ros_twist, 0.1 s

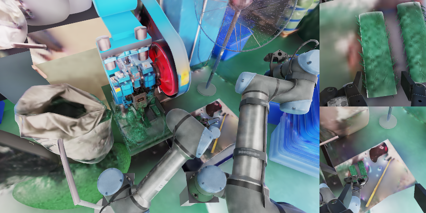R 373 -463 485, 48 -1 -87, -2 -100 0, 87. L 441 -314 -139, 48 11 -87, 20 -98 -1, 58. Camera -158 22 1089, 57 -3 -82, -3 -100 1

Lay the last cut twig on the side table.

right_twist: {linear: {x: 0.000, y: 0.000, z: 0.000}, angular: {x: 0.00, y: 0.00, z: 0.00}}
right_gripper: {position: 0.087}
left_twist: {linear: {x: -0.007, y: 0.001, z: 0.031}, angular: {x: 0.00, y: 0.00, z: 0.00}}
left_gripper: {position: 0.058}
